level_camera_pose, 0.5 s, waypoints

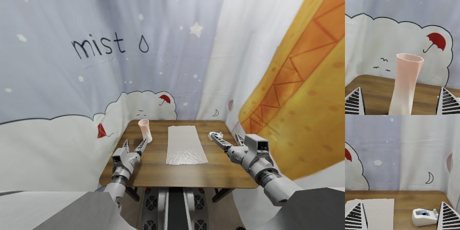R 276 405 329, -1 36 93, 100 1 1, 119. L -226 514 383, -1 18 98, 99 -15 4, 119. Base. Camera 696, 0 63 78, 100 0 0
R569601332499536593600501501119 L443629346499518598599485504119 B500500500

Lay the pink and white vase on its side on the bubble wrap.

L446646359503501600600499497119
